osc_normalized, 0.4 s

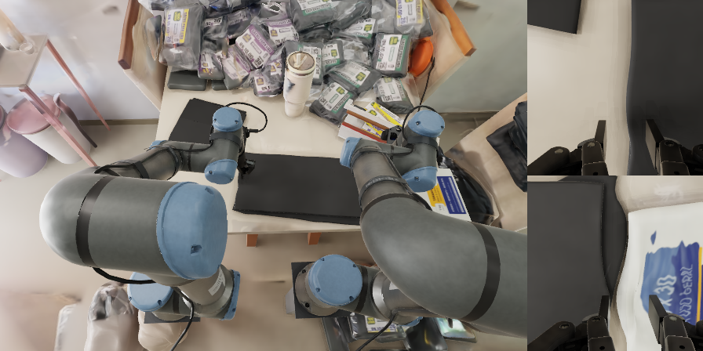R 327 -451 89, 0 0 -100, -10 -99 0, 35. L 381 36 49, -1 0 -100, -11 -99 0, 36. Camera -95 -39 964, 46 -2 -89, -3 -100 1

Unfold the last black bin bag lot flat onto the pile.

[0.010, 0.018, 0.074, 0.000, 0.000, 0.000, 0.19, 0.003, 0.002, 0.082, -0.001, -0.002, 0.011, 0.20]
